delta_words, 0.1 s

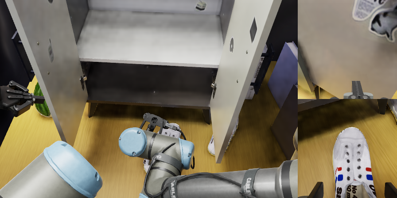R 33 927 584, 26 82 51, 89 0 -46, 87. L -328 691 593, 79 50 35, 40 0 -91, 0. Camera 1039, 0 76 65, 100 0 0

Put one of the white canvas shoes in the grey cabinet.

R right 4 down 13 away 6 ccw 1 open 1 L right 0 tipaway 0 close 1
